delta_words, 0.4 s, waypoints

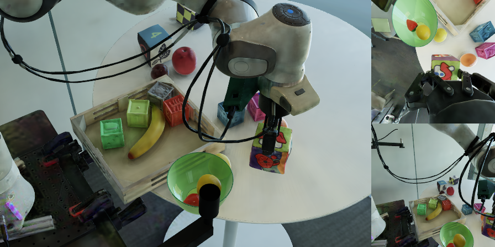R 190 879 726, 1 100 -2, 25 2 97, 69. Camera 1027, 0 75 66, 100 0 0

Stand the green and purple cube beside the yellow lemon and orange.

R right 15 down 60 away 1 tipaway 1 close 40
